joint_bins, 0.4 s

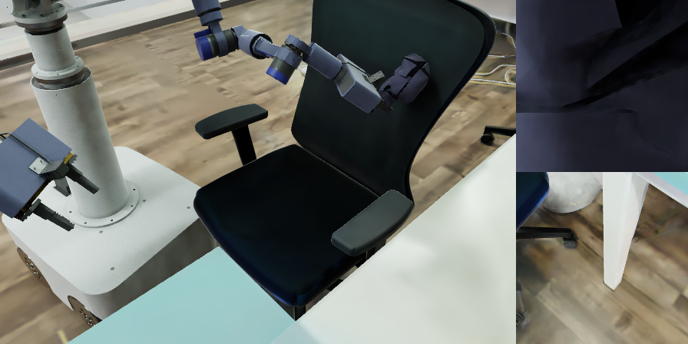R joints -26 23 45 -144 27 59 45, 373 -300 873, 62 33 -71, 48 -88 1, 81. L joints 12 99 -60 -71 44 85 -69, 628 389 838, 61 55 -57, 67 -75 -1, 43. Camera 906 -510 1353, -46 62 -64, 80 60 0

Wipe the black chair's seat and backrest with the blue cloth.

130 128 126 128 127 128 129 254 128 129 129 127 128 130 129 93
